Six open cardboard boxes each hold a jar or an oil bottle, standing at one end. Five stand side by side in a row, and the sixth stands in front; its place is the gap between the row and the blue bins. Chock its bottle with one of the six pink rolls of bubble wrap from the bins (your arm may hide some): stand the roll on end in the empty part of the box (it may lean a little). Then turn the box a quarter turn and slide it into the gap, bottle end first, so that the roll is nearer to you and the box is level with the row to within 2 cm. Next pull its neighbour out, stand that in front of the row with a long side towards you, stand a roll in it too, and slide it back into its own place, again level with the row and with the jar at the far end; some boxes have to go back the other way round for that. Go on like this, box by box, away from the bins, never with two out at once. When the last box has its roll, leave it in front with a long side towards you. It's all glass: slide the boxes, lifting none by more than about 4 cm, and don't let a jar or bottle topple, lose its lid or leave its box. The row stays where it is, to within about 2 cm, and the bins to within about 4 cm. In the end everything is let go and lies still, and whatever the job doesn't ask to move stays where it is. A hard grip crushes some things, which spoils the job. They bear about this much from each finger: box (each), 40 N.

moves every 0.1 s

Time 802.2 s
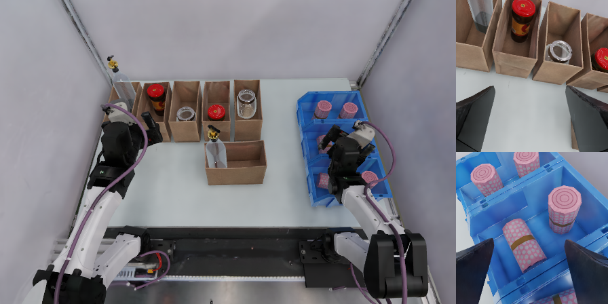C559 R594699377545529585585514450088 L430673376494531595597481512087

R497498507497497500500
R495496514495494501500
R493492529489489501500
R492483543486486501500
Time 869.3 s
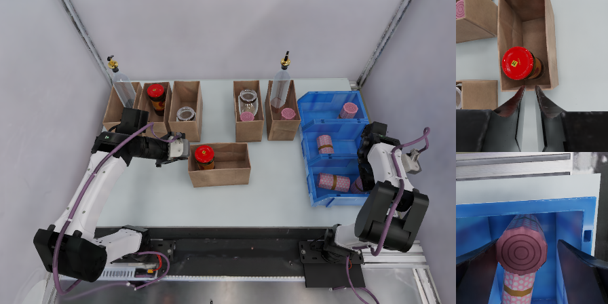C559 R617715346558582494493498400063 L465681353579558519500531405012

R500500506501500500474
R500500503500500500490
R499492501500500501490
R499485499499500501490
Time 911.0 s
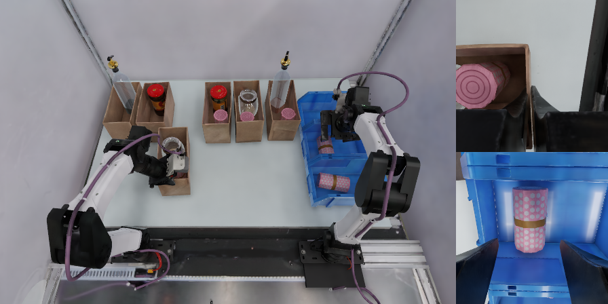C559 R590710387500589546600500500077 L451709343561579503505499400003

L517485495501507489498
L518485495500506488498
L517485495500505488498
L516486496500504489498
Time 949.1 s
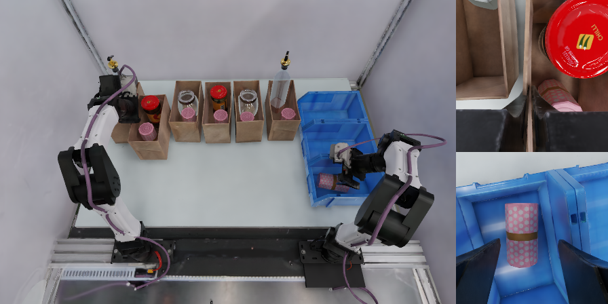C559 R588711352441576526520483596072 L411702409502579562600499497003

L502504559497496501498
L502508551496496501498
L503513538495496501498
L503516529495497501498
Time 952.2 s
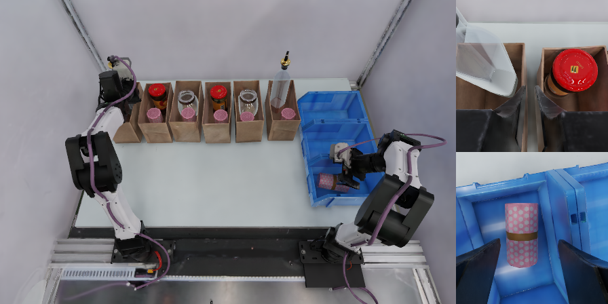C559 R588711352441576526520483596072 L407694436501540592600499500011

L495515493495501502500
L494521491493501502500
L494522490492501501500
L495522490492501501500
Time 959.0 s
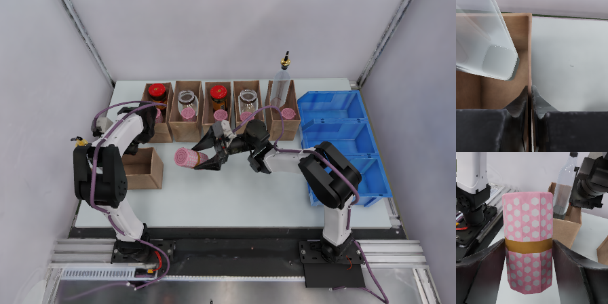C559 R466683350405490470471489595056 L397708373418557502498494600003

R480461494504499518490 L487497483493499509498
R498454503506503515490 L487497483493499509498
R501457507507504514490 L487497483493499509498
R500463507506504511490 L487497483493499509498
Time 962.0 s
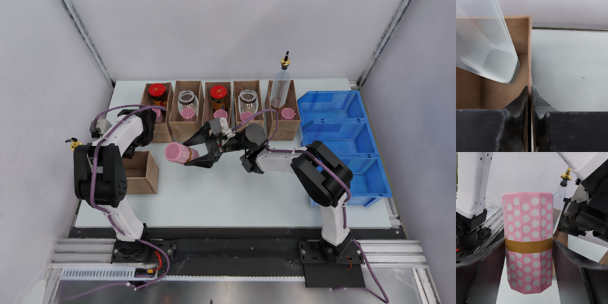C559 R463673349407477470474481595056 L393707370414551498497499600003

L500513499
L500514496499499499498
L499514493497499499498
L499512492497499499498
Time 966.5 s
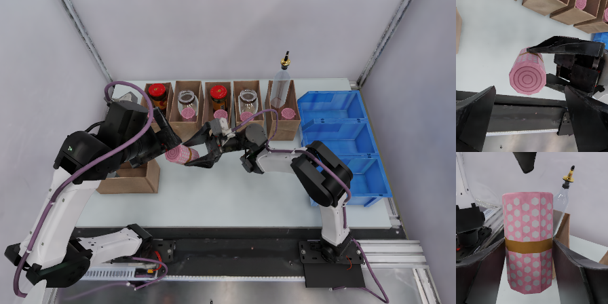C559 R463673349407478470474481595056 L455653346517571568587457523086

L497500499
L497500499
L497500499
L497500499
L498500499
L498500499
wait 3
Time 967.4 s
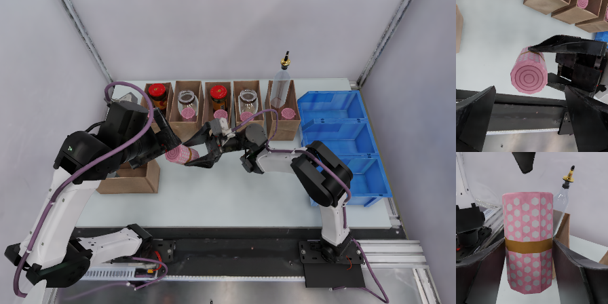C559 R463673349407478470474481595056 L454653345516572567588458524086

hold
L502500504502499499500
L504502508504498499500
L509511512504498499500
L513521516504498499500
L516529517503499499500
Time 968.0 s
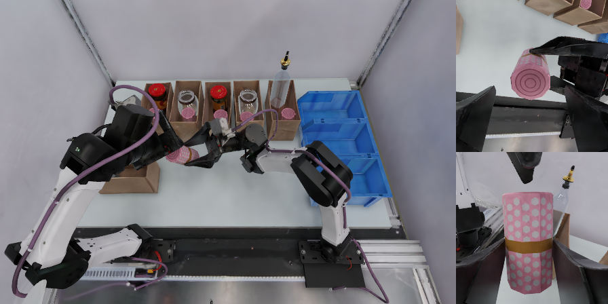C559 R463673349407478470474481595056 L456658347515572568588459524086

L517530517502499499500
L514523514502499498500
L511516510503499498500
L507508507503499498500
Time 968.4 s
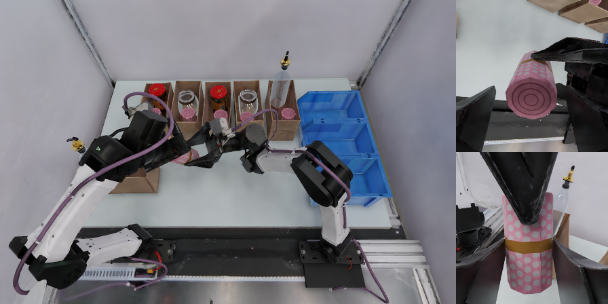C559 R463673349407478470474481595056 L459666349514574566589461525086

L504504505503499499500
L503501505503499498460
L502501504502499499460
L502501504502499499469
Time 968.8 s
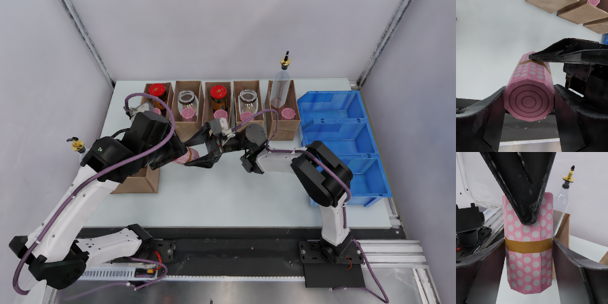C559 R463673349407478470474481595056 L459666349514573567588460525055

L501502503502499499490
L501502503502499499490
L501502503501499499490
L501500503
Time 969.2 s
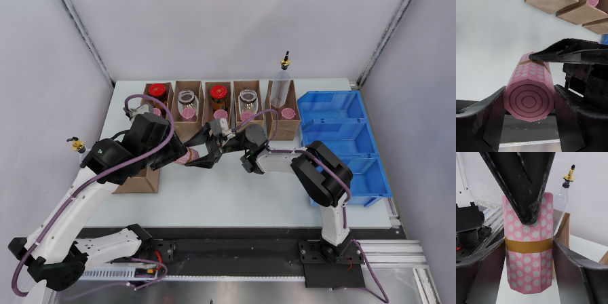C559 R463673349407478470474481595056 L459667349515572568588459524055

L501500503
L501500503
L501500503
R500498500500500501523 L501500502
R500497501501500501523 L500500501
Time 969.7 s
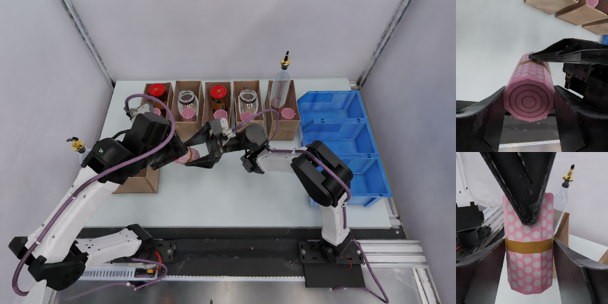C559 R463673349407478470474481595067 L460667350514572568588459525055

R503498502501501502519 L498496497499501501490
R507501503501502502500 L495491491
R516506507501504501500 L490483487498505503490
R524513510500506500500 L484476483497508504490
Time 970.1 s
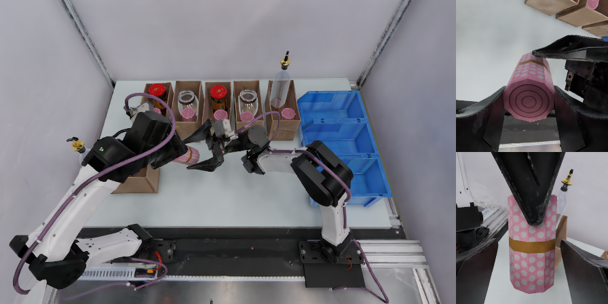C559 R465673350407476471476478594078 L459665350514572568588459525055

R530516514498507499500 L470478488496512507490
R531512514499508500500 L460487491493516511490
R523504509499505500500 L444506501490518517490
R516500504499504500500 L437517508488521520490
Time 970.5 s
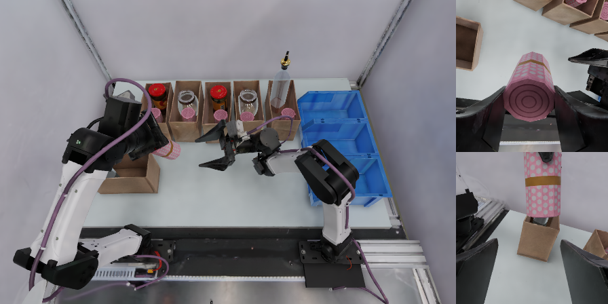C559 R473678354405477478483480596078 L443662354507576565591469526055

R509498501 L429527514486521522490
R505500499 L427530517485521522490
R503502500 L438527514486520518490
R503503501 L448523513488518515490
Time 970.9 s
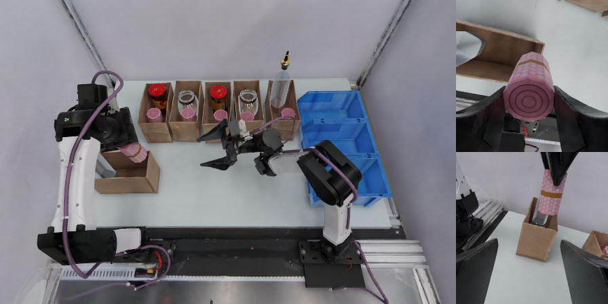C559 R474677354405476478483479596078 L418673361493586550596493525055

R503503501 L466513508492515509490
R503503501 L479506506496512505490
R502502501 L492499503499510501490
R502500502 L500494501501508500490
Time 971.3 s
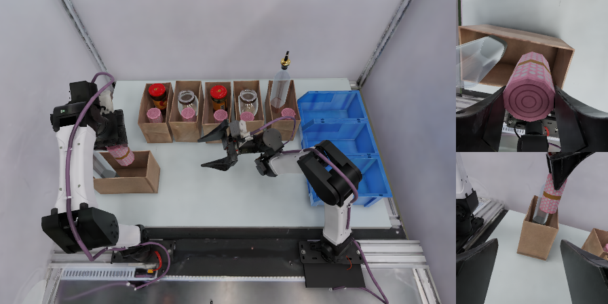C559 R475677354405477479483480597078 L409678363490589544598502520055

L505492500502507498490
L506491500502507498490
L506492499502506498490
L506491499502506497490
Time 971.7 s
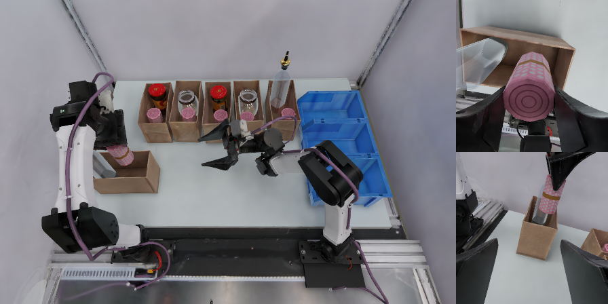C559 R475677354405477479484480597078 L409677363491589544598502517055

R499502500 L506492499502505497490
R499502500 L505493498501503498490
L503498496
L502501495
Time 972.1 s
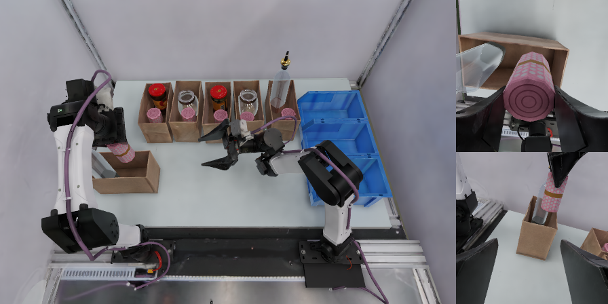C559 R475677354405477480484480597078 L410675364494588547599500514055

L502501495
L501501496
L500500498
hold
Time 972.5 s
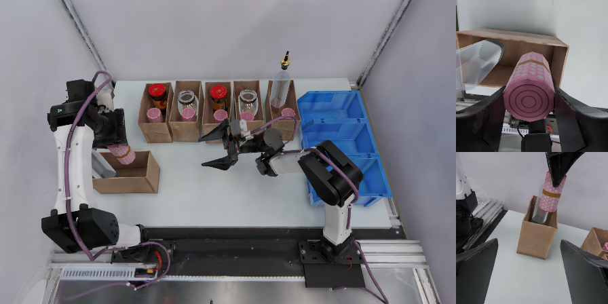C559 R475677354405477480484481597078 L410676363494589545599499514055

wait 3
L500500501502503501490
L500501501503507501490
L499511503505510502490
L498522505506511502490
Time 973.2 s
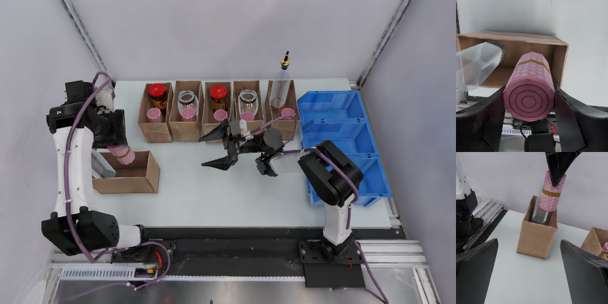C559 R475677354405477480484481597078 L410676362496588547600500509055

L497542507505509502490
L496554511505508501490
L497561513505505501490
L497562513505503501490
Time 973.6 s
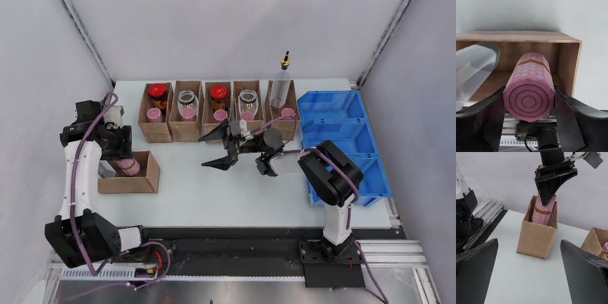C559 R475677354405477480484481597078 L410693360498589545600500504055

L498555513505502501490
L498550511505502501490
L499540509505502501490
L499535506504502500490
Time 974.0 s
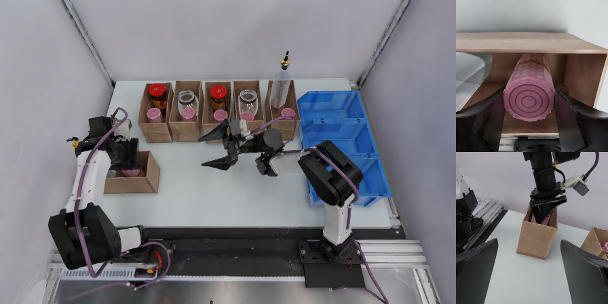C559 R475677354405477480484481597078 L410709360499590544600500503055

L500526505503501500490
L500520503502501500490
L500514502
L501512501
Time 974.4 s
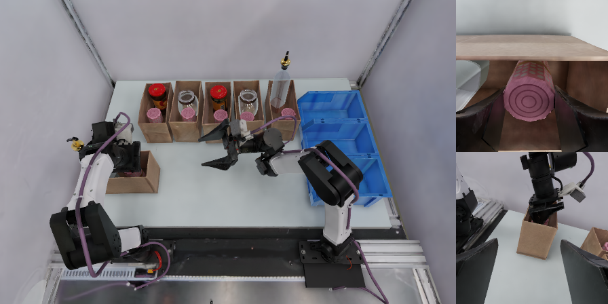C559 R475677354405477480484481597078 L410713360499589546600500503055

L501510500500501499514
L501509499499501499508
L502505497498501499507
L502502496
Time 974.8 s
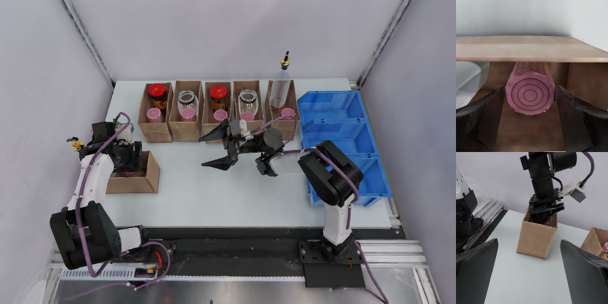C559 R475677354405477480484481597078 L410713360499589546600500503063

L503490493497501498500
L503479490496501498500
L504459484495501498506
L505445479496501498506
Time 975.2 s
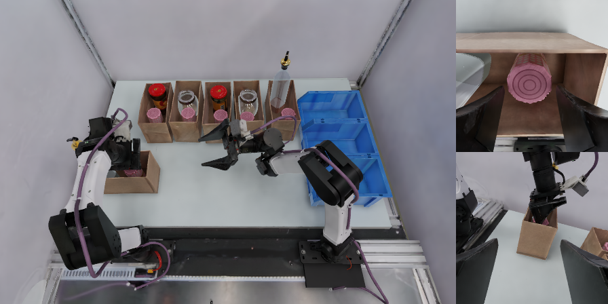C559 R475677354405477480484481597078 L411706360499589545600500502066

L508437467496501498506
L511436455495501498500
L512446450494501498500
L512456450494501498500
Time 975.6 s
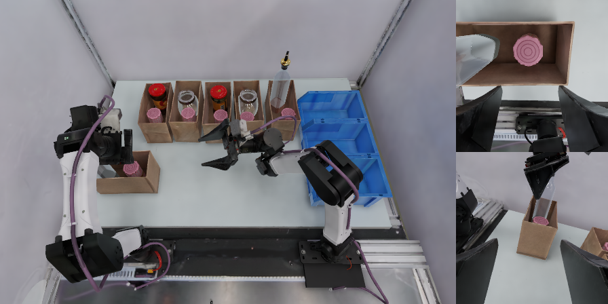C559 R475677354405477480484481597078 L412684352499587549600501502070

L509473462494501498500
L506484473495500499500
L503495484496500499500
L502500490496500499500
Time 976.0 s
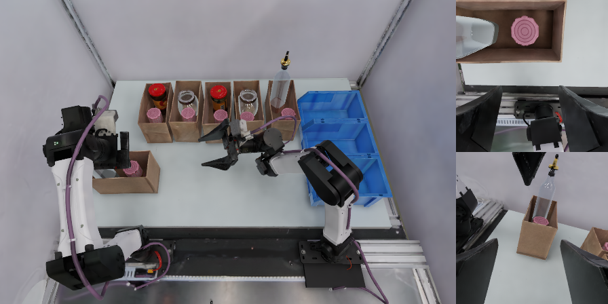C559 R475677354405477480484481597078 L414678346499588547600500502070

L501500494
L500500495
L500499497
L500499497
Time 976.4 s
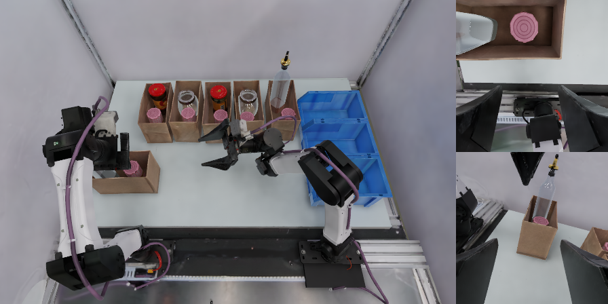C559 R475677354405477480484481597078 L414678345499589546600500502070

hold
hold
hold
hold
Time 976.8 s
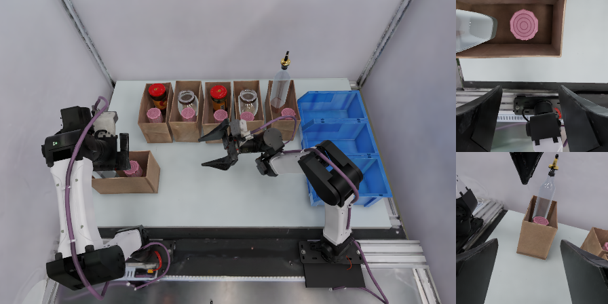C559 R475677354405477480484481597078 L414677344499589545600500502070

hold
hold
hold
hold
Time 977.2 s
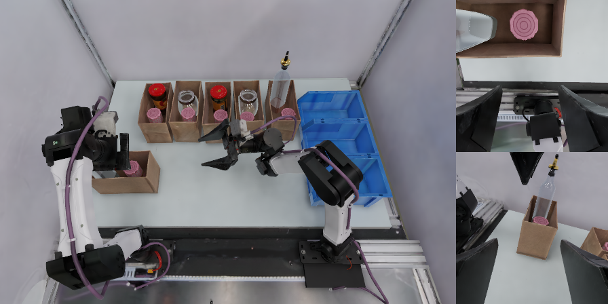C559 R475677354405477480484481597078 L414678344499589545600500502070

hold
hold
hold
hold
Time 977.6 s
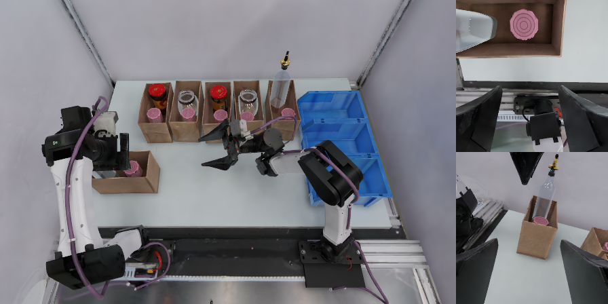C559 R475677354405477480484481597078 L414678344499589545600500502070

hold
hold
hold
hold
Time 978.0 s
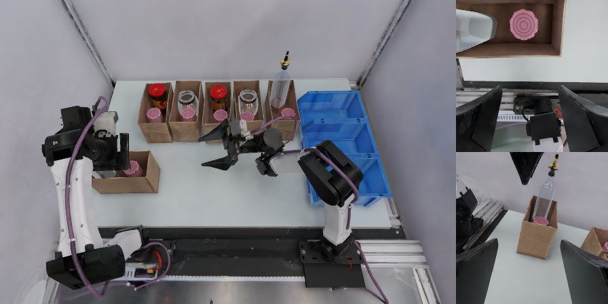C559 R475677354405477480484481597078 L414678344499589545600500502070

done
